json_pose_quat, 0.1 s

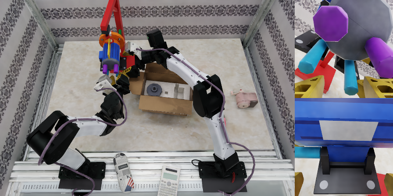R 437 119 210, 0 93 -36, 100 3 8, 92. L 362 150 211, 100 4 4, 1 -82 57, 42. Camera -169 3 956, 49 2 -87, 0 -100 -2
{"right": {"position": [0.437, 0.119, 0.210], "rotation": [0.382, -0.558, -0.606, -0.419], "gripper": 0.092}, "left": {"position": [0.362, 0.150, 0.211], "rotation": [0.200, 0.656, 0.221, 0.693], "gripper": 0.042}}

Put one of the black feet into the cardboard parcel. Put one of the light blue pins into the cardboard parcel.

{"right": {"position": [0.440, 0.120, 0.205], "rotation": [0.380, -0.562, -0.603, -0.420], "gripper": 0.093}, "left": {"position": [0.364, 0.147, 0.217], "rotation": [0.209, 0.654, 0.219, 0.694], "gripper": 0.043}}
